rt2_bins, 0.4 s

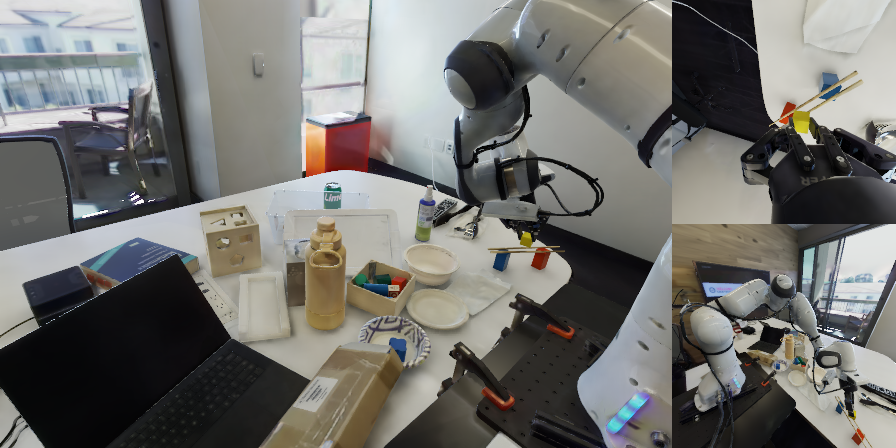R 359 -507 110, -22 -39 -89, 96 7 -27, 32. Camera 29 524 632, 65 -59 -47, -66 -75 3

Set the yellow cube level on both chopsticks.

0 128 127 121 142 127 124 255
